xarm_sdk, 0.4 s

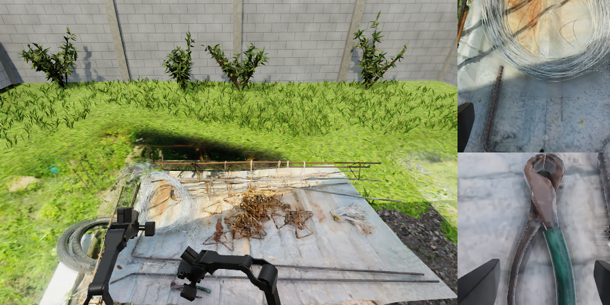R 197 82 74, 12 45 -89, 97 -23 1, 54. L 361 311 276, 77 -1 -64, -1 -100 0, 86. Camera -446 -78 1193, 84 -3 -54, -4 -100 0
right.set_servo_cartesian([197.4, 81.7, 74.4, 179.5, -27.6, 76.7])
right.set_gripper_position(535)
left.set_servo_cartesian([361.3, 310.6, 276.2, -179.7, -50.1, -1.1])
left.set_gripper_position(850)

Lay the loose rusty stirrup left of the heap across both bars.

right.set_servo_cartesian([199.0, 72.1, 88.5, 179.7, -27.3, 76.8])
right.set_gripper_position(155)
left.set_servo_cartesian([361.3, 310.4, 276.3, -179.7, -50.1, -1.1])
